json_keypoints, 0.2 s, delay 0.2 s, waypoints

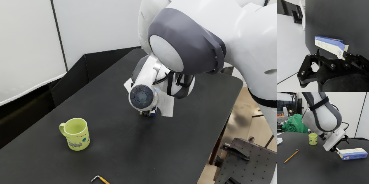R 525 -299 89, 30 -69 -66, -27 60 -75, 88. Camera 147 381 751, 42 -66 -63, -85 -53 0
{"arm": {"points": [488.2, -215.9, 168.2, 538.9, -331.0, 129.6, 510.2, -266.1, 48.7]}}

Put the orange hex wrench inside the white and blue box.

{"arm": {"points": [470.3, -187.9, 175.1, 520.3, -302.3, 133.8, 490.9, -235.9, 54.4]}}
